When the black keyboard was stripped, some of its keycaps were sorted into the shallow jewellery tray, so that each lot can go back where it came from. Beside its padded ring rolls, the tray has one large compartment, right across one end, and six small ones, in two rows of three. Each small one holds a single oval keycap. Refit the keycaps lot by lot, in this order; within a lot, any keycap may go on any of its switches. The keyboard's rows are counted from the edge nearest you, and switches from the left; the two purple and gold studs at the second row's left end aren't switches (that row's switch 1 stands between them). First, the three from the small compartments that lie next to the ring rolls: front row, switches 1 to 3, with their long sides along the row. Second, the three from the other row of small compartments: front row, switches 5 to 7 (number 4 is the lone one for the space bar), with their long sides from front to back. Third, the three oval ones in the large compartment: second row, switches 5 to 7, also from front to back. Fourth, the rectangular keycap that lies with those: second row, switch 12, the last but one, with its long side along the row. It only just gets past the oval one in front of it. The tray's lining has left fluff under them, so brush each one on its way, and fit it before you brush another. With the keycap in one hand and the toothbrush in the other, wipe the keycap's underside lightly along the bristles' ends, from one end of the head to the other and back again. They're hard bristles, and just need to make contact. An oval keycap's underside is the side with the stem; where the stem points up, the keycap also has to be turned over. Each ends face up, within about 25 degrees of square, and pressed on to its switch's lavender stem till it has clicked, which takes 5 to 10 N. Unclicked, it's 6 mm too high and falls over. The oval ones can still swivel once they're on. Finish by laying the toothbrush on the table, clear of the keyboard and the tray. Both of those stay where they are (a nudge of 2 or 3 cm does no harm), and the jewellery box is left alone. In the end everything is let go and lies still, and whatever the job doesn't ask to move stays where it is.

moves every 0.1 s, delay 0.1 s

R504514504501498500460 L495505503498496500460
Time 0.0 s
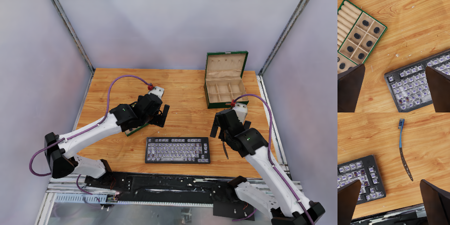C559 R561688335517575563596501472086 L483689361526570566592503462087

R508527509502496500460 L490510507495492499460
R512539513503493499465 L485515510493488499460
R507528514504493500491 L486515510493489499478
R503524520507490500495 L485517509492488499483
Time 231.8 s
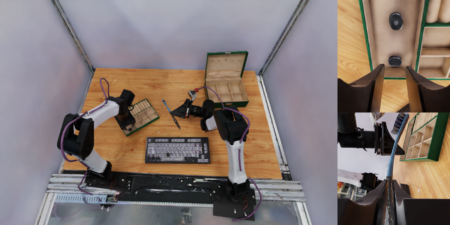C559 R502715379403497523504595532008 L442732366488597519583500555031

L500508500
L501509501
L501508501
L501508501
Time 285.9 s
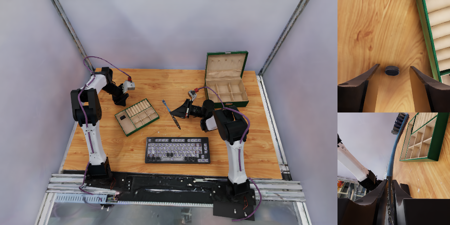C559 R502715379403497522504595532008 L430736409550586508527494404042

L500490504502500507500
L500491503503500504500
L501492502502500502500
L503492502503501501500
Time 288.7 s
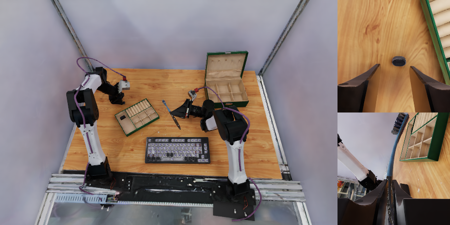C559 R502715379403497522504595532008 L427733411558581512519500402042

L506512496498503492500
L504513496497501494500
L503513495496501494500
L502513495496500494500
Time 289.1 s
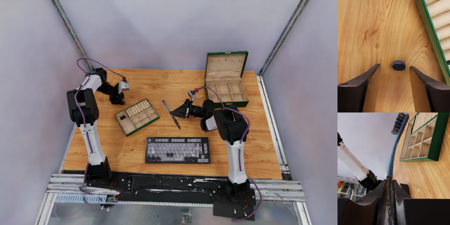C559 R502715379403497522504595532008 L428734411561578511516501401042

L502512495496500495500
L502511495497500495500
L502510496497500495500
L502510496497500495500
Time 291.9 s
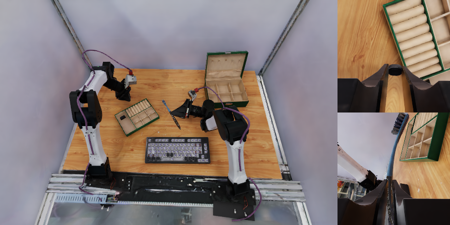C559 R502715379403497522504595532008 L443721405563578505523488403019

L541477494496484505490
L542475495497484504490
L543474493498484504490
L543472494499484504490
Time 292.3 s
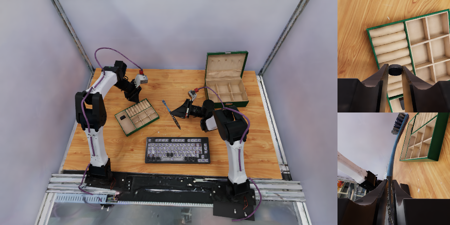C559 R502715379403497522504595532008 L456719401558581503534480408019

L543469495500483504490
L543468497501483504490
L544466499501483503490
L545464500502483503490
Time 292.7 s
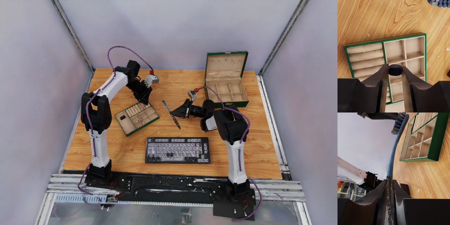C559 R502715379403497522504595532008 L470717397553585503545475415019

L542467499501484502490
L530476499500487502490
L524484498499488502490
L520491498498489503490
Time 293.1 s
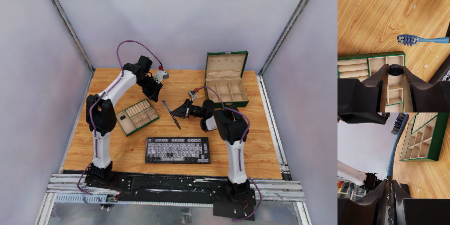C559 R502715379403497522504595532008 L483708395551586508553475419019

L519493498498490503490
L518492499499491503490
L518491498500493502490
L516491499501494501490
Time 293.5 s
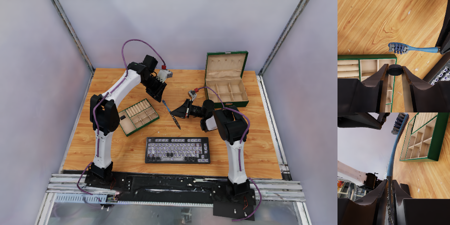C559 R502715379403497522504595532008 L487708394548587507560473424019

L513492501501494501490
L512492502502494501490
L513492502502495501490
L513492501502495501490
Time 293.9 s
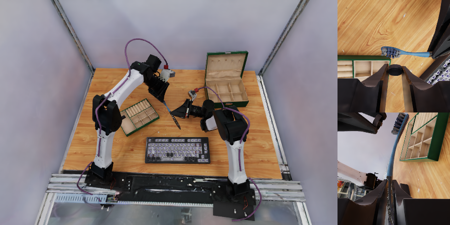C559 R502715379403497522504595532008 L490707394547588507563473427019

L511492502503496500490
L508493502503497500490
L506494503503498500490
L505494504504498500490
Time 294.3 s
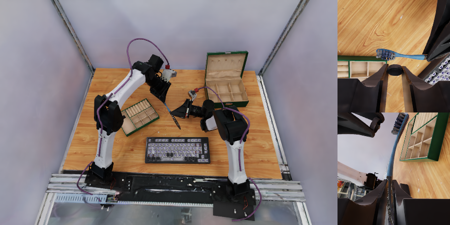C559 R502715379403497522504595532008 L492706393546589507564472429019

L506494504504498500490
L506494504504498500490
L506494504504499499490
L505494505504499499490
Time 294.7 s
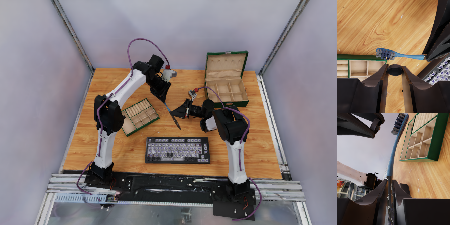C559 R502715379403497522504595532008 L492706393545589507566473430019

L503494505504499498490
L502494505503499498490
L502495503
L500495501
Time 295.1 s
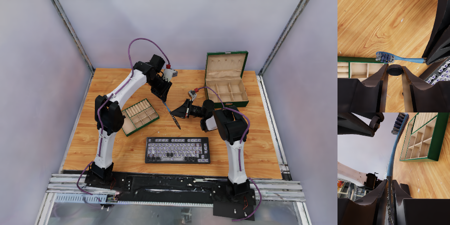C559 R502715379403497522504595532008 L493706394545589510566474430019

L500496500
L499496499
L499496499
L499497499
L499497499
L500497499
L499497499
L500497498
L500497498
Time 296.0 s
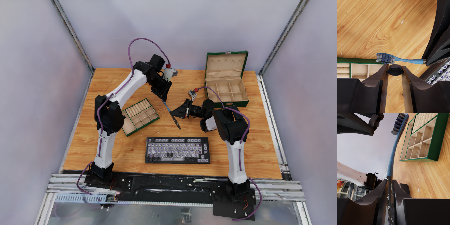C559 R502715379403497522504595532008 L493706394546588511566474429019

L500499498
hold
L500503499
L500503499
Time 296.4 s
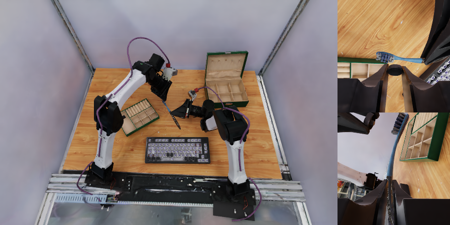C559 R502715379403497522504595532008 L493704394546588511566475429019

L500503499
L500508499499505502490
L500512499499508503490
L500515499499511504490
L499517500498512505490
L500521500497509504490
L500525499495507504490
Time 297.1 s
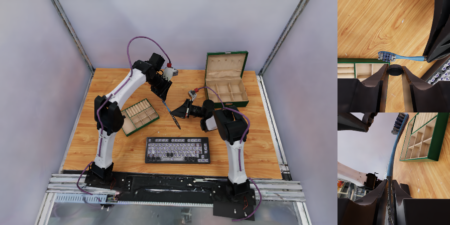C559 R502715379403497522504595532008 L493704395545588511562477424019

L500527497494505504490
L500525497494504504490
L500522498494503503490
L501519498495503503490
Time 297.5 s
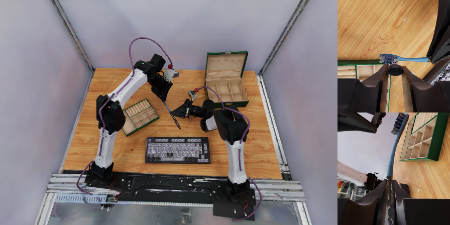C559 R502715379403497522504595532008 L493707395544589508560477423019

L501516498496502502490
L501514499496502502490
L501514499496502502490
L501513499497502501490
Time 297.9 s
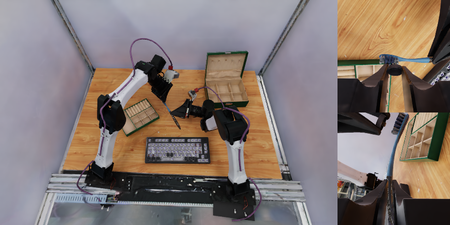C559 R502715379403497522504595532008 L493708395543590507560477423019

L501509498497502501490
L500503497
L500501497
L500501498
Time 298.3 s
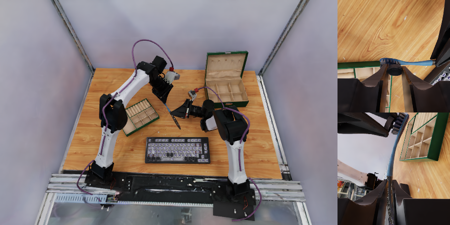C559 R502715379403497522504595532008 L493711394543590504559476423019

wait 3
L501501499499497500490
L501501499498495500490
L501501499498495500490
L501501499498496500490
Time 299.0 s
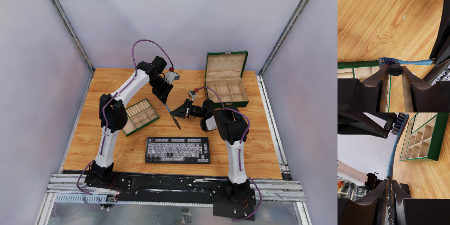C559 R502715379403497522504595532008 L493711394543590503559475423019

L499501501501502501490
L498502503505509501490
L497502504507514501490
L497502506510518502490
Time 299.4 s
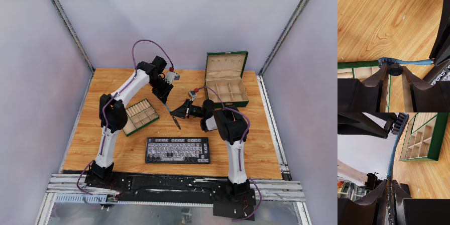C559 R502715379403497522504595532008 L493711394543590503557476422019

L496502507511520502490
L496502507511521502490
L496502508512522502490
L496502509512522502490
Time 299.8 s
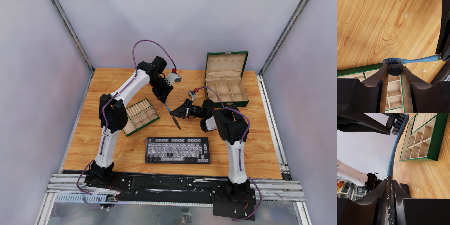C559 R502715379403497523504595532008 L492711395543590503543483411019

L496502509512522502490
L497502509512522502490
L497501508510516502490
L498501506507511502490
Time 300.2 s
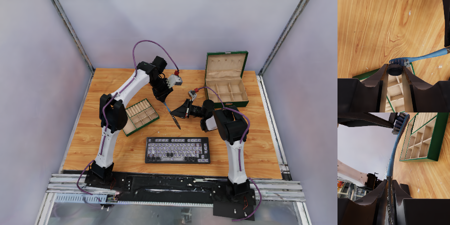C559 R502715379403497523504595532008 L491711397542590503525492403019

L498501504504506501490
L498501503503503501490
L498501503503502501490
L498501503
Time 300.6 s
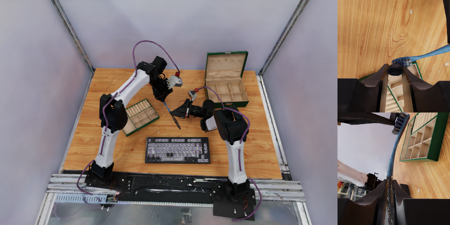C559 R502715379403497523504595532008 L491712397542591503519494402019

L498501503
L498501502
L498501502
L499500502
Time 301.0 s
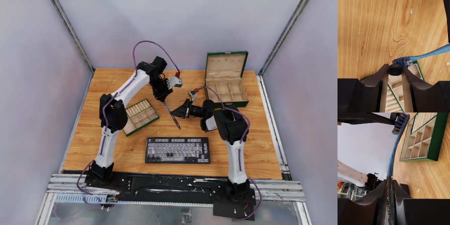C559 R502715379403497523504595531008 L491712398542591503517495402019

R500498500 L499498502
R500497501 L499497502
R500497501 L499497502
R500497501 L499497503502502501490
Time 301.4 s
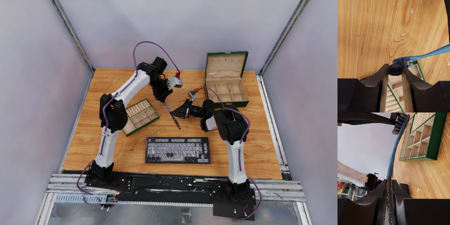C559 R502716379403498523505595530009 L491713398542591503517495402019

R500497501 L499497503504505501490
R500497501 L499497503503505500490
R500498501 L499497502502504500490
R500498500 L500497499498496499490
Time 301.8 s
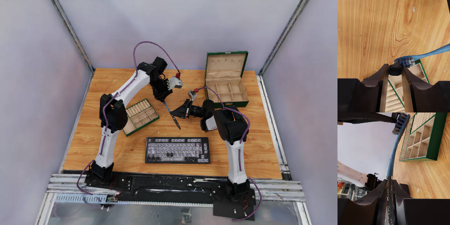C559 R502716379403497523505595530009 L490713398541591504514498401019

R500498500 L501497497495489499490
R500498500 L501497494491482498490
L502497492489478498490
R500498501 L503497491487476497490
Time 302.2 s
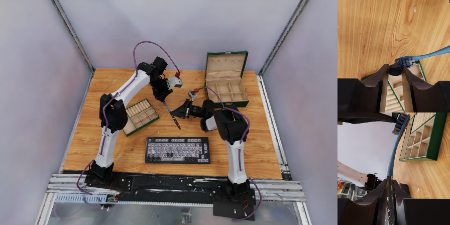C559 R502716379403497523505595531009 L490713398540591505521496402019

R500498501 L504497489486475496490
R500498501 L506496488485474496490
R500498502 L507496487484474495490
R500499502 L508496485483474495490
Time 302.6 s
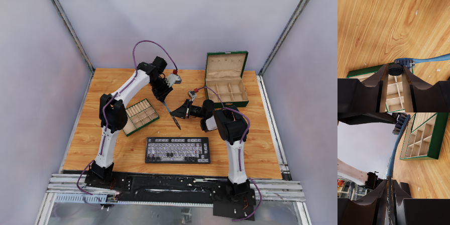C559 R502716378402497521504595531009 L490713398539592507541489409019

R500499503 L510496484483474494490
R500499503 L510496485485481495490
R500499503 L509497486488487495490
R500499503 L509497487490493495490
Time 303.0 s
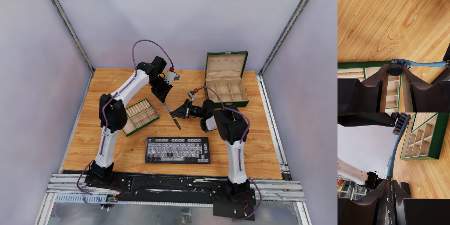C559 R502715378402497521504595532009 L491712397539592508558482421019

R500499503 L508498487491496496490
R500499503 L508498488492497496490
R500500503 L508498488492498496490
R500500502 L507498488493499496490
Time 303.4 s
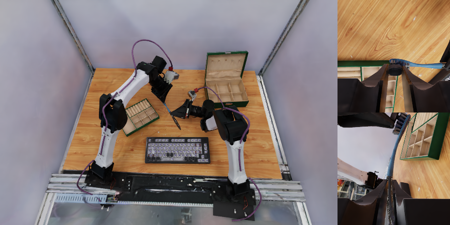C559 R502715378402497521504595532009 L491712397539592508562480424019

L506499489494500497490
L505501491495501498490
L503502494497501499490
L502502495
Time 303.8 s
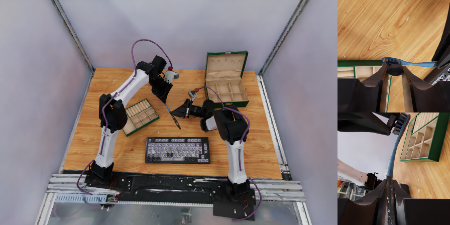C559 R502715379403496523504594533009 L492711395542591505562475426019

L501503497
L501503497
L501503497
L500503499
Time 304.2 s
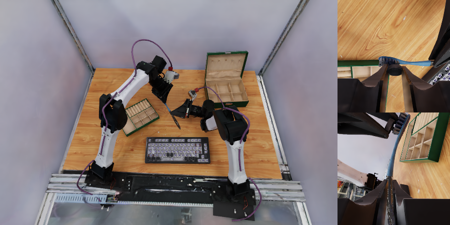C559 R502715379403496523504594533009 L493710394543590504562474426019

L500504500
L499503501
L498503502
L498503503
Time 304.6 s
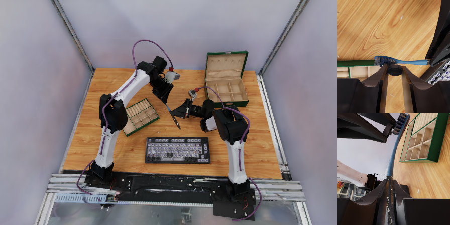C559 R502715379403496523504595532009 L494710393543590503561473426019

L498503503
L498503503500499501490
L498502503500497501490
L500489500499490498490
L501476496498483496490
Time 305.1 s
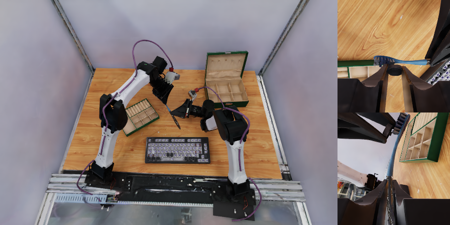C559 R502715379403497523504595532009 L493711393543590502562473426019

L503478483500489497490
L505478470505497498490
L506479466509504499490
L509480468513509499490
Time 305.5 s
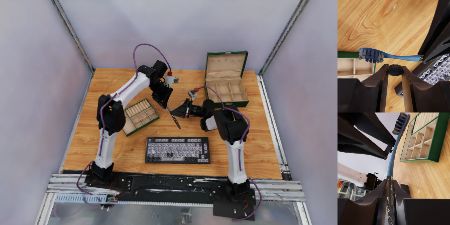C559 R502714379403496522504594533009 L493713384541591498567468433019

R500504498 L509480475517511499490
R500504498497500499492 L505485480517511499490
R500504498497500499492 L504488479517513500490
R500504498497500499492 L506489478518515500490
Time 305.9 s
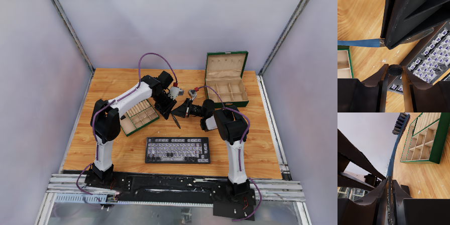C559 R502714379403496522504594534009 L496714369537593495559472424019

R500504498497500499492 L507489480518514499490
R500504498 L509489478518515499490
R500503498 L511489479518515499490
R500502498 L511489482517514499490
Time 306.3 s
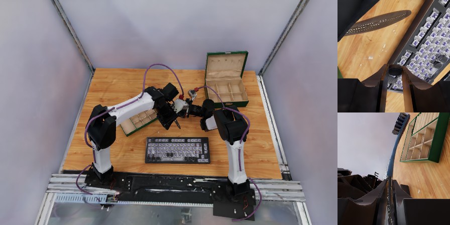C559 R502715379403496522504595532009 L497717356533594495546480414019

L513491480517514499490
L514492479516514499490
L514492481516513498490
R500498500 L516492480515514498490
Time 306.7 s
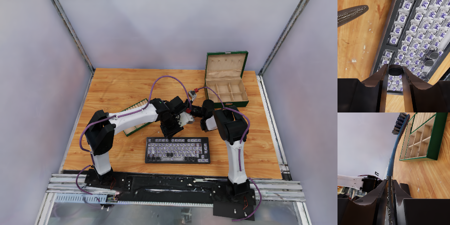C559 R502716379403497522504595530009 L500720344528596496531487406019

R500498500 L517492480515514498490
R500498500 L518491481515513498490
R500498500 L517492483514512498490
L515493488513510498490
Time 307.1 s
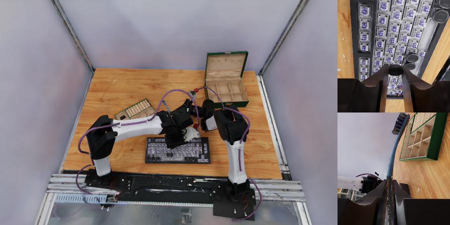C559 R502715379403497522505595531009 L504723332524597498514494401019

L513494494512508497490
L512495498511506497490
L511496500509505498490
L510494504508503497490
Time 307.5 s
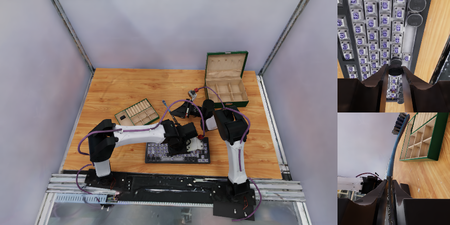C559 R502715379403497522504595531009 L506724325522598501504500400019

L508497508507501498490
L507500510506500499490
L507503511506500499490
L507504510505500500490
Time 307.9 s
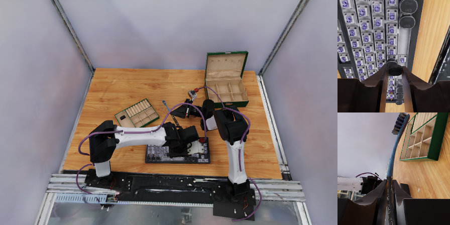C559 R502715379403497522504595531009 L506725323521598501502501400019

L507503509505500500490
L507501509505500499490
L507498510505500498490
L508494510505500497490
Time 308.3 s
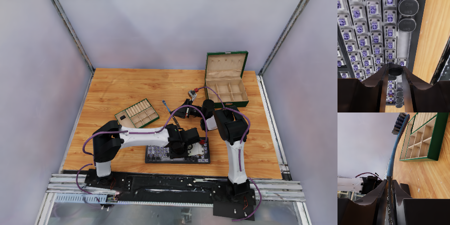C559 R502715379403497522504595531009 L506729323517599501501501400019

L508493511505500497490
L508493511505500497490
L508493511505500497490
L508493510505500496490
L508493508504500496490
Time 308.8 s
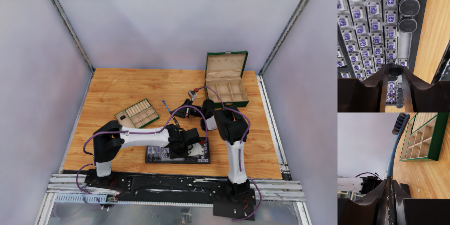C559 R502715379403497522504595532008 L506729324517599502501502400019

L507493506503500497490
L505494504502500497490
L504495502
L501498500
